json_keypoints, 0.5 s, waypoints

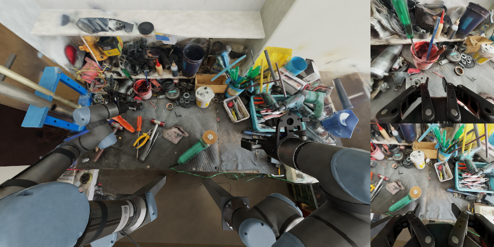R 371 -288 306, 34 3 -94, 10 -99 1, 87. L 616 289 103, 55 -39 -73, -33 -91 24, 41. Camera 290 -16 786, 28 1 -96, 2 -100 0
{"right": {"points": [330.4, -291.9, 419.0, 365.5, -235.4, 305.8, 376.6, -341.4, 306.6]}, "left": {"points": [549.8, 336.7, 190.7, 606.2, 261.4, 110.1, 626.5, 317.4, 95.4]}}

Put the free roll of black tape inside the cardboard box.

{"right": {"points": [330.1, -291.9, 418.9, 365.4, -235.3, 305.7, 376.5, -341.6, 306.5]}, "left": {"points": [565.1, 190.9, 224.9, 630.3, 155.9, 126.3, 605.1, 203.6, 109.0]}}
